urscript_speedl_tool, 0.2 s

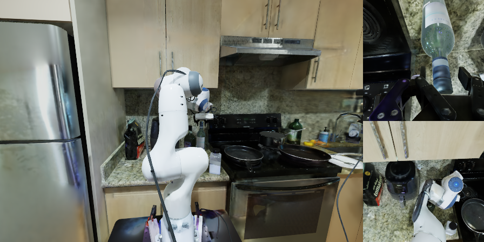R 171 262 1212, 4 86 50, -100 0 8, 59. Camera 540, 0 18 98, 100 0 0

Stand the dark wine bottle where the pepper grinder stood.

speedl(in_tool([-0.011, -0.002, 0.053, 0.00, 0.00, 0.00]), a=5)
rq_move(94)
